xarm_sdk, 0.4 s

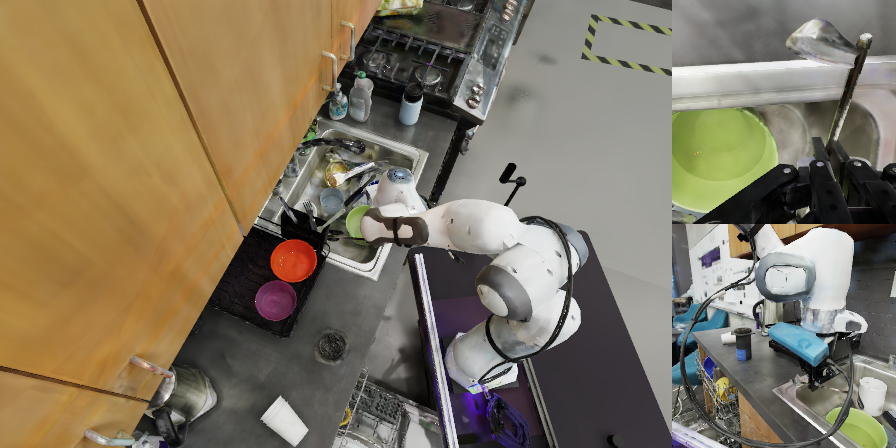R 390 245 184, -7 13 -99, -85 51 13, 8. Camera -182 421 1445, 45 -4 -89, -10 -99 0
arm.set_servo_cartesian([390.0, 245.3, 183.6, 172.7, 4.2, -121.7])
arm.set_gripper_position(75)

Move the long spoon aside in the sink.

arm.set_servo_cartesian([380.1, 275.2, 143.5, 173.0, 5.3, -124.7])
arm.set_gripper_position(3)
